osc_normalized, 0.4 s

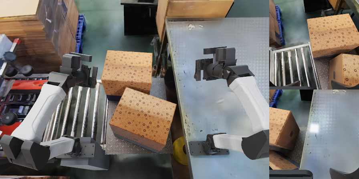R 324 -315 525, 66 7 -75, 11 -99 0, 74. L 304 272 518, 64 -17 -75, -25 -97 0, 73. Camera -122 46 1212, 48 -1 -88, -2 -100 0

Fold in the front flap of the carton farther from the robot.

done
